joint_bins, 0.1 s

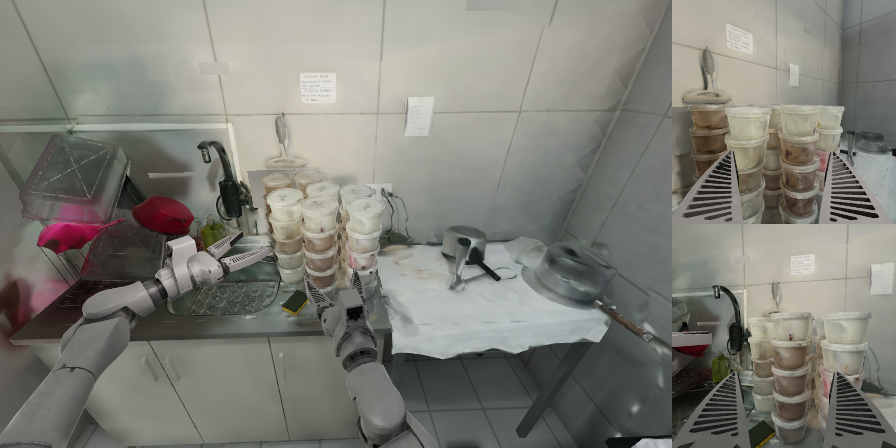R joints -91 4 -27 -103 -12 4 -11, 432 45 278, 97 24 -1, 24 -97 0, 119. L joints 62 29 -9 -69 -27 -6 -60, 530 268 322, 75 -67 0, -67 -75 0, 119. Base. Camera -108 27 749, 87 1 -50, 0 -100 -1

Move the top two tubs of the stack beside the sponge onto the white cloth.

128 128 128 128 128 128 128 253 128 128 128 128 128 128 128 253 132 128 128
